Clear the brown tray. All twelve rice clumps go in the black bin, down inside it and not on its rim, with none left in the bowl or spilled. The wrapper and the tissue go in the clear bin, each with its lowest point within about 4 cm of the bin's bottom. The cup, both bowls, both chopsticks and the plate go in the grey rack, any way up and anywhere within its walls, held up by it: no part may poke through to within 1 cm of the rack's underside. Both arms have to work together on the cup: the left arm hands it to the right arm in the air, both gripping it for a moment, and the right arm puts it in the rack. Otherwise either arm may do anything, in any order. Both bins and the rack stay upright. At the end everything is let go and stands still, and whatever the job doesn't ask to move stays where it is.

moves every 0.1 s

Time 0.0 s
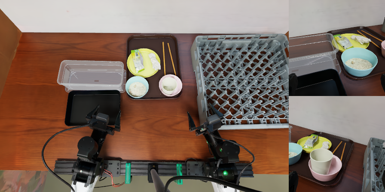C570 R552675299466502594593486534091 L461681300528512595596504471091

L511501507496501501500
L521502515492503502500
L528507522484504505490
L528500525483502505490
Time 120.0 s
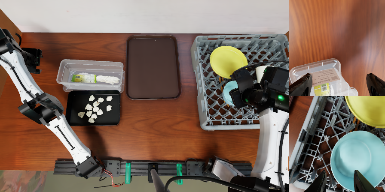C570 R589670314497587549593484534029 L373686359496593535509465593059

L500497500
L500498500
L500498500
L500498500
L500498500
L500498499
L500498499
L501497499
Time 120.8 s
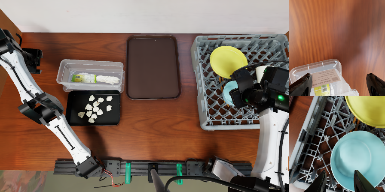C570 R589670314497587549593484534029 L373687359497594535508465593059

L500494500
L500494500
L500494500
L500494500
L500494500
L500494500
L500495500
L500495500
L500496500
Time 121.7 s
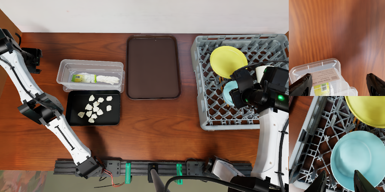C570 R589670314497587549593484534029 L373685358496593536509464593059

hold
L500505500
L500506500
L500506500
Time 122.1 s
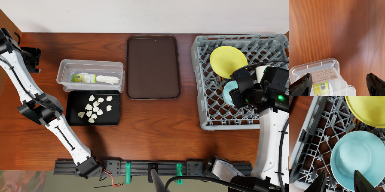C570 R589670314497587549593484534029 L373685359495593537509464593059

done
